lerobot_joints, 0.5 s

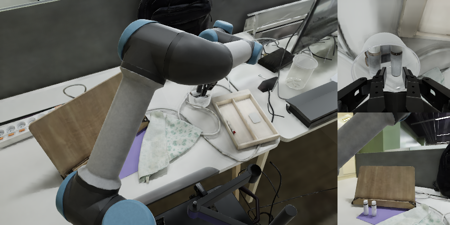R joints -238 -41 67 -93 -87 34, 480 -492 78, -16 35 -92, -98 2 18, 30. Camera -203 -1 875, 59 -28 -75, -43 -90 0
{"j1.pos": -237.9, "j2.pos": -41.5, "j3.pos": 66.9, "j4.pos": -93.3, "j5.pos": -87.3, "j6.pos": 34.4, "grip.pos": 35}

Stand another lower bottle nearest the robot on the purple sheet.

{"j1.pos": -238.5, "j2.pos": -38.9, "j3.pos": 66.1, "j4.pos": -92.6, "j5.pos": -87.3, "j6.pos": 33.8, "grip.pos": 35}
